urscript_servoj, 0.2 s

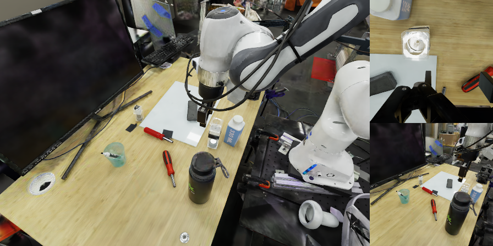R joints 8 -17 7 -153 3 138 10, 396 101 217, 1 1 -100, -1 100 1, 64. Camera 270 560 717, 28 -61 -74, -91 -41 0
servoj([0.1339, -0.3038, 0.1150, -2.6650, 0.0563, 2.4009, 0.1658])
rq_move(67)

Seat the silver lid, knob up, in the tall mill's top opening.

servoj([0.1536, -0.1706, 0.1760, -2.5293, 0.0463, 2.3802, 0.2914])
rq_move(76)
